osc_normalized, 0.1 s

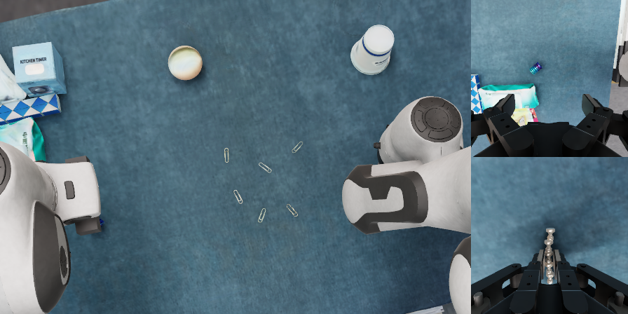R 343 -294 23, 0 0 -100, -96 28 0, 12. L 332 247 301, -1 2 -100, -100 3 1, 85. Camera 156 35 1248, 22 -5 -97, -23 -97 0

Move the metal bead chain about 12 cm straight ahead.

[0.014, 0.030, 0.046, 0.005, -0.002, 0.001, 1.00, 0.000, 0.000, 0.000, 0.000, 0.000, 0.000, -1.00]
